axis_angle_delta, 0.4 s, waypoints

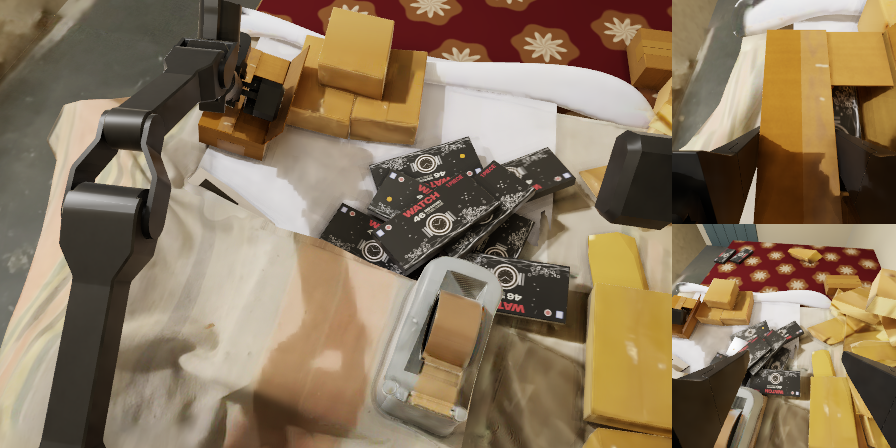R 356 -233 317, 76 2 -65, 2 -100 -1, 86. L 655 303 -1, 59 21 -78, 0 -97 -26, 53. Camera 82 10 642, 47 8 -88, 18 -98 0

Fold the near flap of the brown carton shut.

right position: 0.0 0.0 0.0; rotation: -0.43 0.24 -0.87 0.1
left position: 0.0 0.0 0.0; rotation: -0.20 0.91 -0.36 0.2; gripper: 7.9
